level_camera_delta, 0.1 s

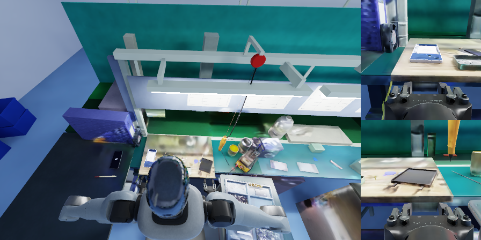R 236 1180 407, 4 28 96, 100 0 -5, 50. L -264 1180 432, 5 27 96, 100 0 -5, 50. Camera 1193, 1 75 66, 100 -1 0

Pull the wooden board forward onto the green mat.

R499506494499500499526 L500505494498500500525
